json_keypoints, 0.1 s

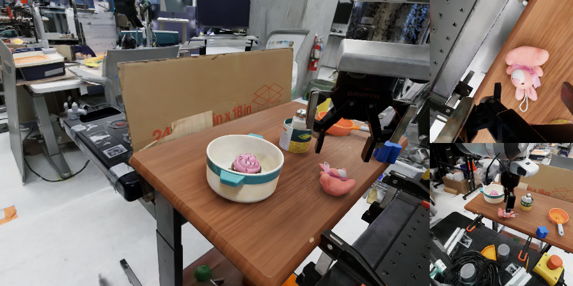R 415 35 65, -1 0 -100, 80 60 -1, 70. Camera 268 428 264, 68 -55 -48, -60 -79 6
{"arm": {"points": [416.5, 34.5, 184.8, 379.3, 7.7, 65.0, 451.6, 61.4, 64.5]}}

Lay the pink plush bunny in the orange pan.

{"arm": {"points": [415.7, 32.6, 185.7, 379.2, 5.6, 65.9, 451.0, 59.0, 65.4]}}
